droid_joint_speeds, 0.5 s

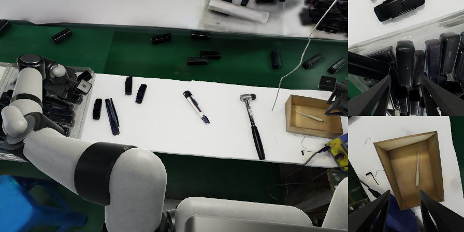R joints -45 72 -49 -90 10 18 -62, 449 -392 155, 8 19 -98, 95 -33 1, 44. L joints -40 56 -30 -51 -40 -33 -64, 444 547 115, 3 14 -99, -97 23 1, 46. Camera 5 99 878, 44 5 -90, 10 -99 0

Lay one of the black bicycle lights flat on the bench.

[0.00, 0.00, 0.00, 0.00, 0.00, 0.00, 0.00, 0.50, 0.02, -0.04, 0.05, 0.05, -0.06, -0.02, 0.01, 0.47]
